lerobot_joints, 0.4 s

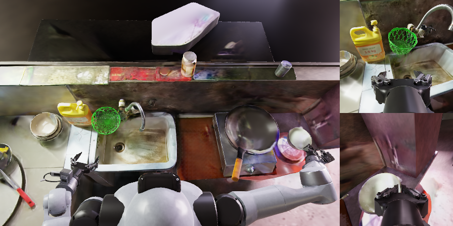R joints -156 -11 48 49 160 9 -24, 349 -912 49, 62 -50 -60, -73 -66 -20, 9. L joints 120 -71 -71 -136 -26 30 27, 300 346 146, 79 -17 -59, -24 -97 -3, 90. Camera -5 2 1240, 44 -6 -90, -4 -100 5
{"right_j1.pos": -155.9, "right_j2.pos": -11.5, "right_j3.pos": 47.7, "right_j4.pos": 49.3, "right_j5.pos": 159.9, "right_j6.pos": 8.6, "right_j7.pos": -24.1, "right_grip.pos": 10, "left_j1.pos": 120.4, "left_j2.pos": -70.8, "left_j3.pos": -71.5, "left_j4.pos": -135.8, "left_j5.pos": -25.6, "left_j6.pos": 30.3, "left_j7.pos": 27.0, "left_grip.pos": 100}

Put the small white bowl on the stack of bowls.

{"right_j1.pos": -130.2, "right_j2.pos": 2.4, "right_j3.pos": 48.1, "right_j4.pos": 57.0, "right_j5.pos": 132.8, "right_j6.pos": 2.1, "right_j7.pos": -12.0, "right_grip.pos": 0, "left_j1.pos": 120.4, "left_j2.pos": -70.8, "left_j3.pos": -71.5, "left_j4.pos": -135.8, "left_j5.pos": -25.6, "left_j6.pos": 30.3, "left_j7.pos": 27.0, "left_grip.pos": 100}
